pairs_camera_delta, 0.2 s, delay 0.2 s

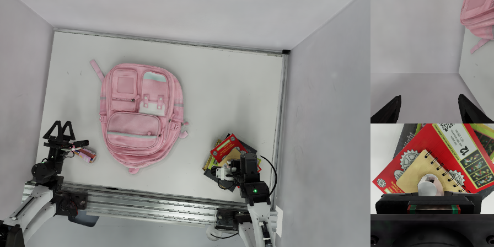R 204 176 1037, -12 -17 98, -2 99 17, 39. L -477 3 972, 20 -98 1, 1 1 100, 79. Camera 1174, -1 -4 -100

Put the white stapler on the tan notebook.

R: position x=+2 y=-4 z=+4 rotation rx=+0.8 ry=-0.1 rz=+0.0 grip=-3 | L: position x=+0 y=+0 z=+0 grip=+1
